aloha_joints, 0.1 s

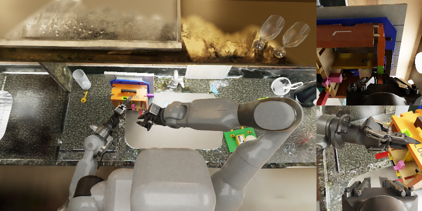R joints 74 65 -108 127 119 -16 1, 335 83 179, 13 55 -83, 96 -28 -3, 23. L joints -94 62 147 -128 -116 19 -8, 440 121 221, 85 -53 2, -2 0 100, 12. Camera 50 -5 1217, 33 -1 -94, 1 -100 1
[-1.634, 1.082, 2.565, -2.233, -2.018, 0.332, -0.146, 0.13, 1.291, 1.138, -1.881, 2.210, 2.085, -0.280, 0.015, 0.26]

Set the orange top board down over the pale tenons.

[-1.625, 1.084, 2.570, -2.224, -2.013, 0.331, -0.153, 0.00, 1.291, 1.138, -1.881, 2.210, 2.085, -0.280, 0.015, 0.27]
